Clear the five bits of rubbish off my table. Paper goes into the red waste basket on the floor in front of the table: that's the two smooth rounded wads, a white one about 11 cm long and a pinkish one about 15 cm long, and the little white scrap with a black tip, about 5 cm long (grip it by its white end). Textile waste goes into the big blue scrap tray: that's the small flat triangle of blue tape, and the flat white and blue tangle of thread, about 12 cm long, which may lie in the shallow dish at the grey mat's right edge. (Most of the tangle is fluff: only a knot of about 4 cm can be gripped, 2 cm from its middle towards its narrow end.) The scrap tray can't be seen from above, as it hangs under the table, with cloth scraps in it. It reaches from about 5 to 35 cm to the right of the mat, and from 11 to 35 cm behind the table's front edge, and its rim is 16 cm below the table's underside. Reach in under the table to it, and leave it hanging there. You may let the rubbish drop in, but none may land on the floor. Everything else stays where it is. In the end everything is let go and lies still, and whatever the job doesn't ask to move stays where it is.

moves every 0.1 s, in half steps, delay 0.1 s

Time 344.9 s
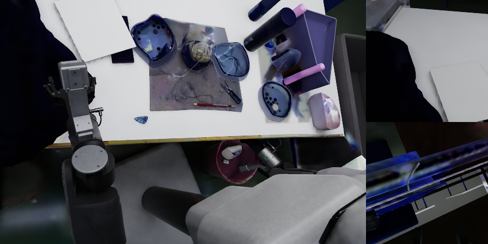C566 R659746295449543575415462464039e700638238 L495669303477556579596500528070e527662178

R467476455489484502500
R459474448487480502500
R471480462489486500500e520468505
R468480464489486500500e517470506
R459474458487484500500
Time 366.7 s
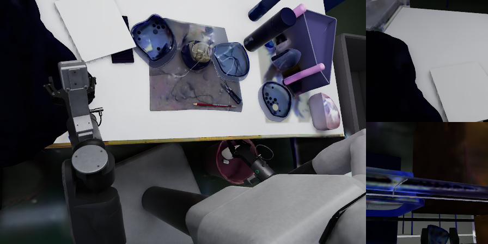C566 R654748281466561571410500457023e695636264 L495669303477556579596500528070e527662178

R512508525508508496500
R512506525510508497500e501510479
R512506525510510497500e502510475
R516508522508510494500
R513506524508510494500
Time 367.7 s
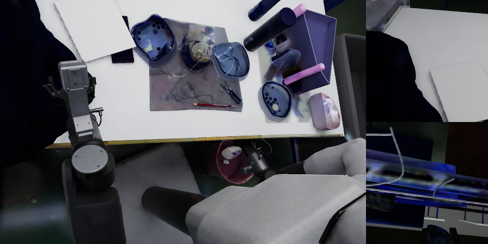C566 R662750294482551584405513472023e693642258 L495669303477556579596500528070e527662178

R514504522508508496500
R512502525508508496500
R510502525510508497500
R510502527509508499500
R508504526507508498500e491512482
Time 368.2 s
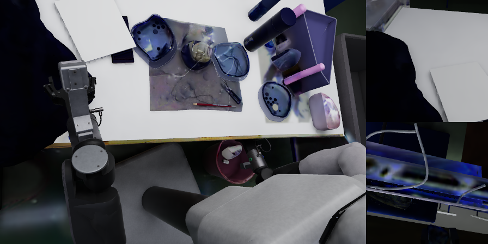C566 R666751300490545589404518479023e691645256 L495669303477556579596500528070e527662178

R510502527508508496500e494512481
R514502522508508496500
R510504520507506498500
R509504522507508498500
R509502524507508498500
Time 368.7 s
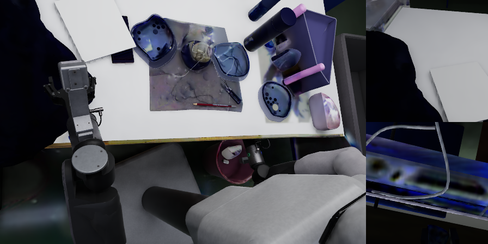C566 R670752306496540592404522486023e688648253 L495669303477556579596500528070e527662178

R509502524507506498500
R510502527508506496500
R508504526505506498500
R508502526505506498500e488512487
R508500526507506498500e488512485
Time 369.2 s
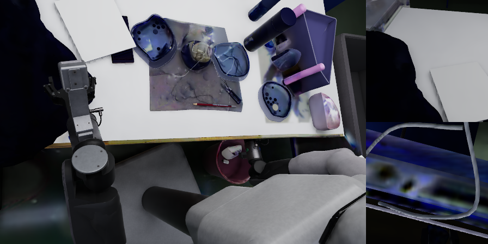C566 R673752312502535594404526492023e685651253 L495669303477556579596500528070e527662178

R513502524505508498500
R512504525505506498500
R512500532507506498500
R510500531506506500500
R506500525504504499500
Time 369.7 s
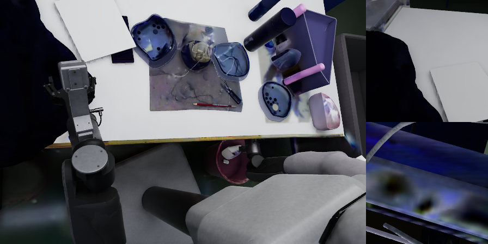C566 R677753318507530595404528499023e681654251 L495669303477556579596500528070e527662178

R505498521503504499500
R504498518
R505500517502504501500e493506489
R507500515e490508486
R509502510503506499500
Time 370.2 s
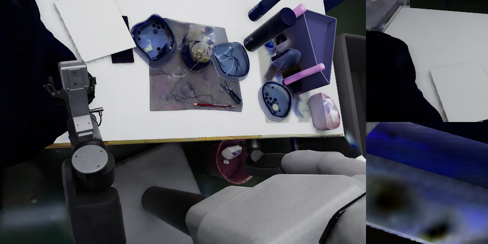C566 R679752324510527596404529501023e679655251 L495669303477556579596500528070e527662178

R507500511
R500500511
R500500506
hold
hold
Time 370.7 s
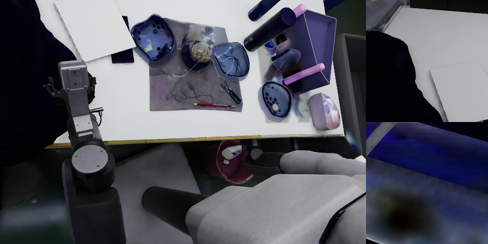C566 R680752325512526596405530503023e678656250 L495669303477556579596500528070e527662178

hold
hold
hold
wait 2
R500500500502502501531
R500500500502502501531
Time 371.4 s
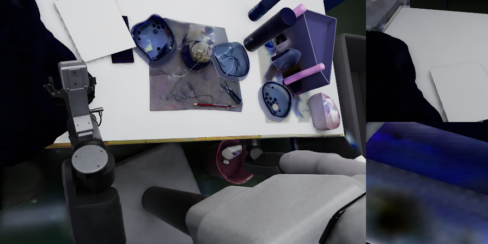C566 R680752325512526596405530504027e678656250 L495669303477556579596500528070e527662178

R500500500500500500522
R502498501500500500505
hold
hold
hold
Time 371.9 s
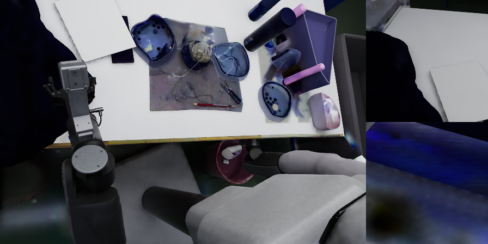C566 R680752325512526596405529504053e678656250 L495669303477556579596500528070e527662178

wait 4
R505498472496496501517
R511498443493492502517
R515500452493494502511
R515498450489492500500
R514494441484490503500
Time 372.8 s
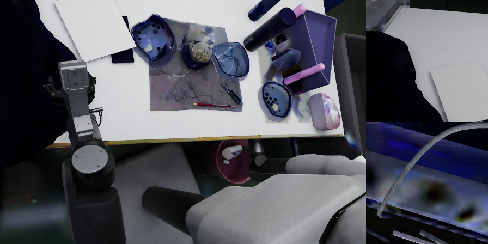C566 R681752317508530595404528500069e684652248 L495669303477556579596500528070e527662178

R516498455487494500500
R516496453481492500500
R517492440472490503500e566436500
R522492455479492499500e549450494
R523488459478494501500
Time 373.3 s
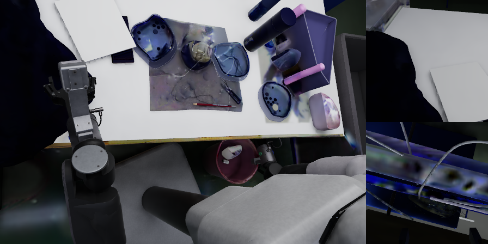C566 R685750304501546589404526488069e696641249 L495669303477556579596500528070e527662178

R520490448470492502500
R530482438463488502500
R527480433463488502500
R531474435463490502500
R531472435463492504500
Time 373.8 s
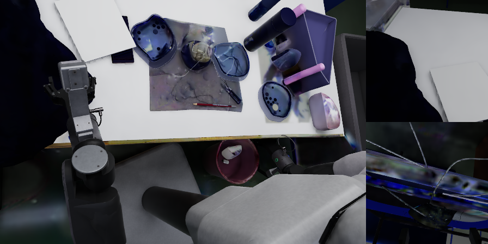C566 R691747291494568573405518475069e707624254 L495669303477556579596500528070e527662178

R521480463478494501500
R522476461478494501500
R523468445467494503500
R539448444461492501500
R538438452463490504500
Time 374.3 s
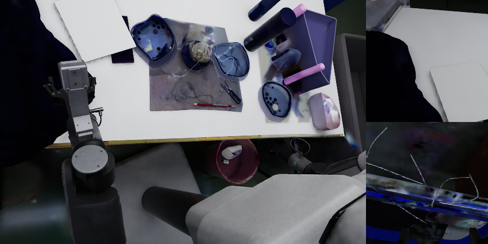C566 R697740278488585551406506467069e709606263 L495669303477556579596500528070e527662178

R542424459463490504500
R544416464463492502500
R544404477465492503500
R544396483467492503500
R548396508473492505500
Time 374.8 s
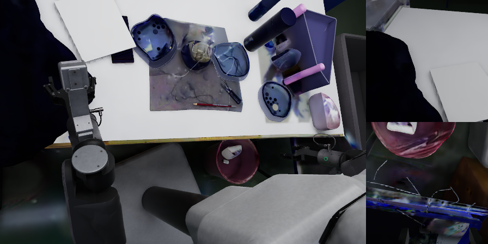C566 R705720268480596520409488461069e703582277 L495669303477556579596500528070e527662178

R546400527475492506500
R540430554486492504500e462452523
R532458573494492504500
R521474573494494506500
R516484550
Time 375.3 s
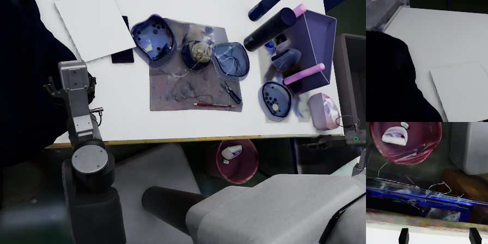C566 R713702277472596501412475459069e694568283 L495669303477556579596500528070e527662178

R511484553502496501500
R509478558499496502500
R515472577501494503500
R510482550e507492486
R515480548504498499500e508490484
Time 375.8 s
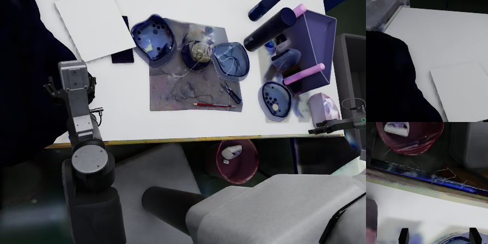C566 R716697290470595499414473456069e693566283 L495669303477556579596500528070e527662178

R516472556
R525464568505498498500
R515476548505498498500
R527480539506498494500
R541476542508500490500e507494486
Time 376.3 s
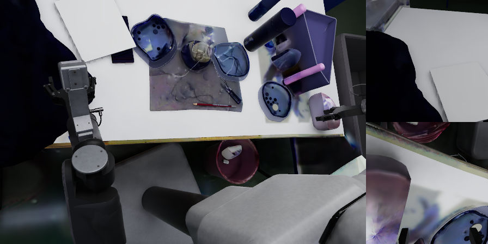C566 R720692301472596501415475454069e694565282 L495669303477556579596500528070e527662178

R547472548508500488500e510494484
R530480536506500494500
R529490525506500494500
R531494521507500492500
R529494521507502492500
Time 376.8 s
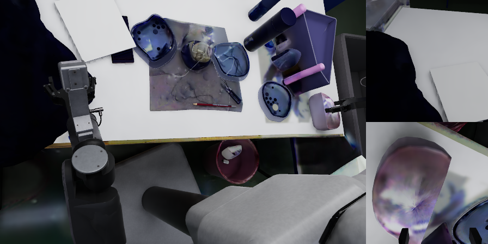C566 R729687310479598506413485453069e695564280 L495669303477556579596500528070e527662178

R524494515505502493500
R521496512e512502485
R518498508501500496500e514502484
R511498512505502498500
R511496510
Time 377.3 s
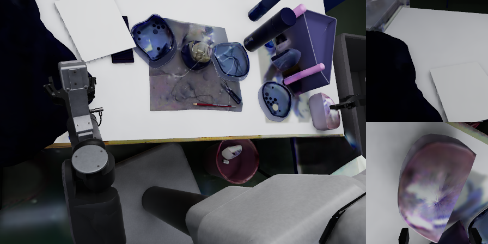C566 R735686313484598510412490453069e696564278 L495669303477556579596500528070e527662178

R514496509503500497500
R514496509
R507498505
hold
Re505498491
